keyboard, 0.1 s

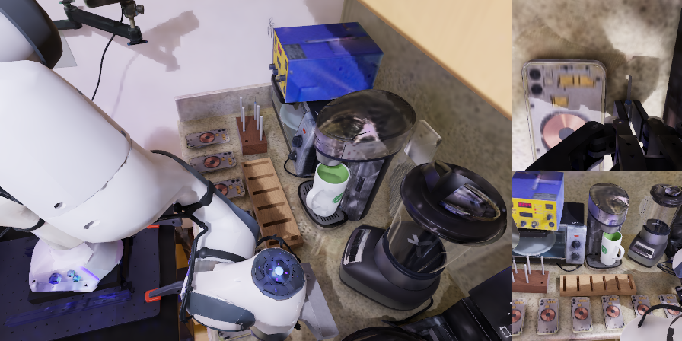R 26 733 170, 0 100 0, 26 0 -97, 8. Camera 749, 0 75 66, 100 0 0

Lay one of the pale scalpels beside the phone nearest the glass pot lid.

> x8
